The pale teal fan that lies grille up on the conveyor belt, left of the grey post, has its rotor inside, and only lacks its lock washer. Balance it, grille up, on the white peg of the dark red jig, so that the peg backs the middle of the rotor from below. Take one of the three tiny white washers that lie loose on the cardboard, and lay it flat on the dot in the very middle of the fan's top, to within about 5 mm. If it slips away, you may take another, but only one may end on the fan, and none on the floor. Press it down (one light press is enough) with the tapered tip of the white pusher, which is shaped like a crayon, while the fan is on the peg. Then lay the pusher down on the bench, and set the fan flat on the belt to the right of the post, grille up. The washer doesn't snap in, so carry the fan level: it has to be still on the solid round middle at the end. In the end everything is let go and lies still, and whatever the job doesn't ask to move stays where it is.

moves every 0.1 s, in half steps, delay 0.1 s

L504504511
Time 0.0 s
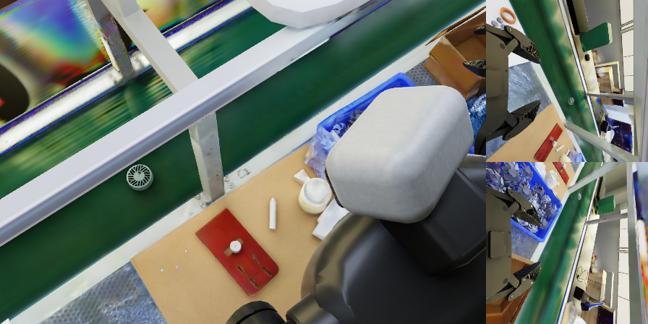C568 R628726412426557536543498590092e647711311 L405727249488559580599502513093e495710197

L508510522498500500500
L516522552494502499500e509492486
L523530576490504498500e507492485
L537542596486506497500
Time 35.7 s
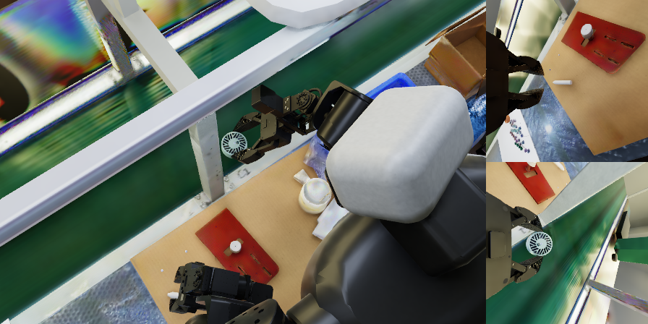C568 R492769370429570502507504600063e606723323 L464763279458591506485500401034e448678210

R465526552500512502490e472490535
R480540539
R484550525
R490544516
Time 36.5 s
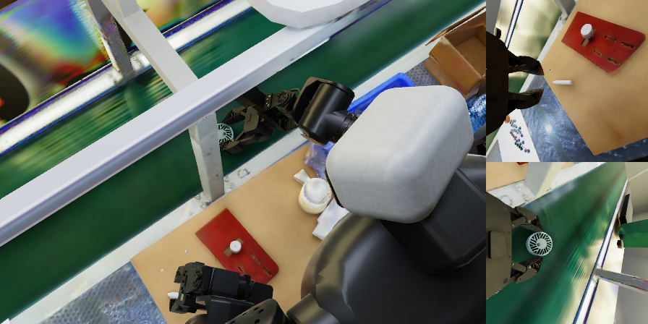C568 R485783382429570508515504599063e598721331 L464763279458591506485500401034e448678210

hold
hold
hold
R500500500500502500521
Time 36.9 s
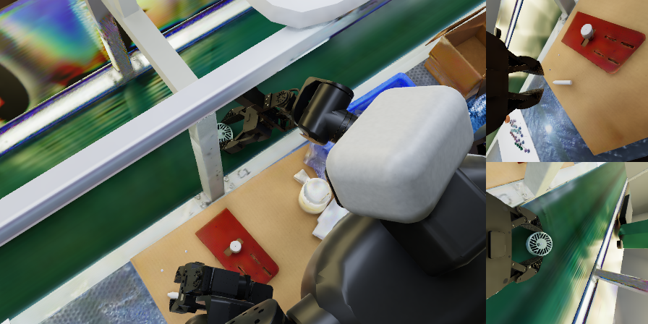C568 R484783382429570508515504599063e598721331 L464763279458591506485500401034e448678210

R500500500500502500521
R500500500500500500517
R500498502500500500507
hold
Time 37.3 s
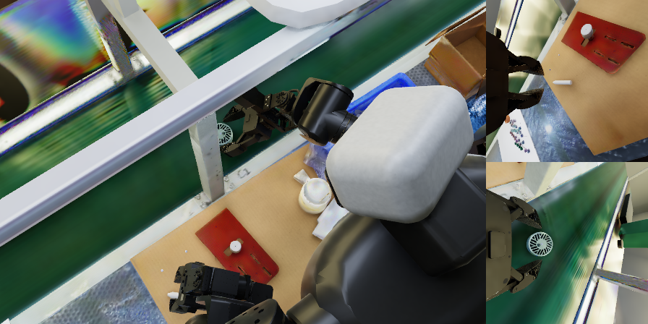C568 R485783382429570508515504599083e598721331 L464763279458591506485500401034e448678210

hold
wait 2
R504488501
R508478500
R519456498
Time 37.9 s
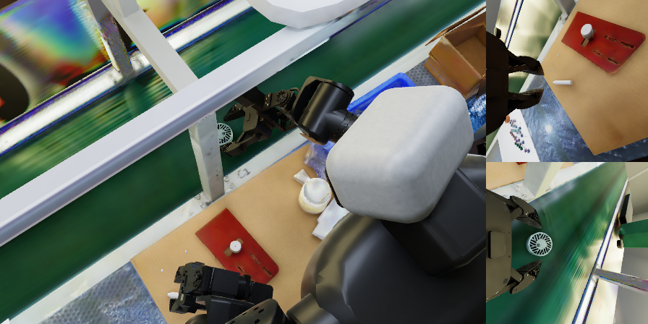C568 R485782382429570508515504599083e599721331 L464763279458591506485500401034e448678210

R530440494e539496516
R527434497e541494521
R525442497
R513460495
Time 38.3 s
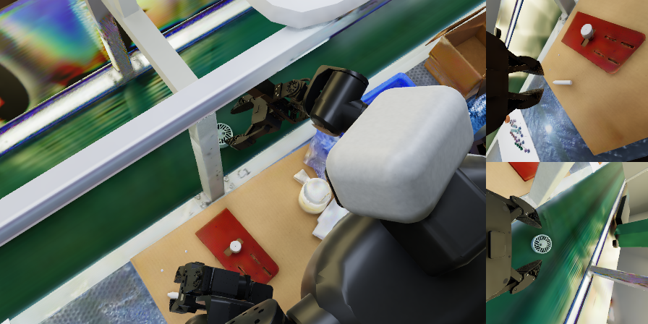C568 R490770381430571508515504599083e605720334 L464763279458591506485500401034e448678210

R511476498
R507492497
hold
R502502498
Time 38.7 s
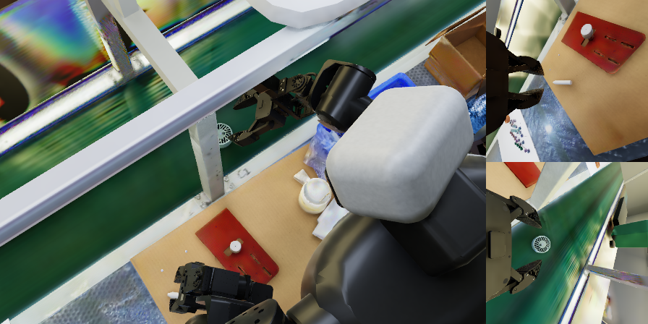C568 R492765381429570508515504599083e606720335 L464763279458591506485500401034e448678210

R502502498
hold
hold
hold
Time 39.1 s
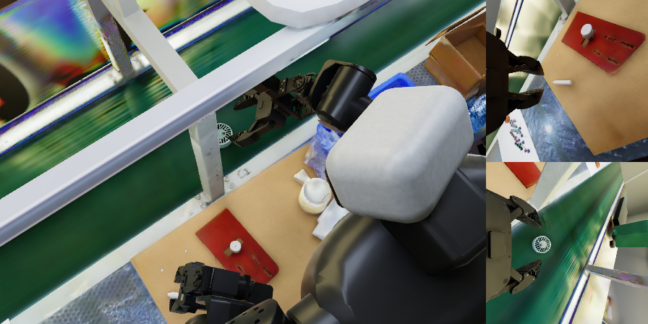C568 R492765381429570508515504599083e606720335 L464763279458591506485500401034e448678210

hold
hold
hold
hold
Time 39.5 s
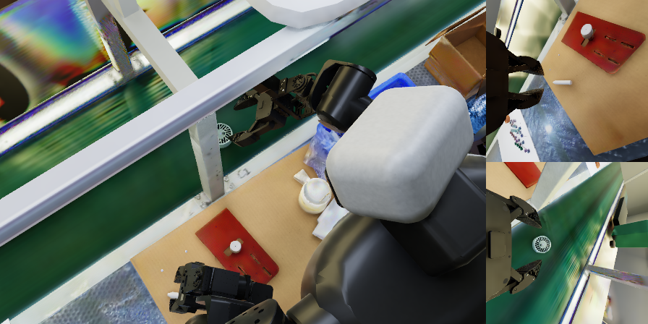C568 R492766381429570508515504599083e606720335 L464763279458591506485500401034e448678210

hold
hold
hold
hold
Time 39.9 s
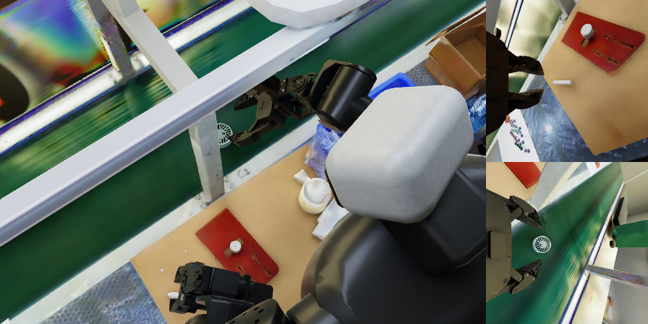C568 R492766381429570508515504599083e606720335 L464763279458591506485500401034e448678210

done
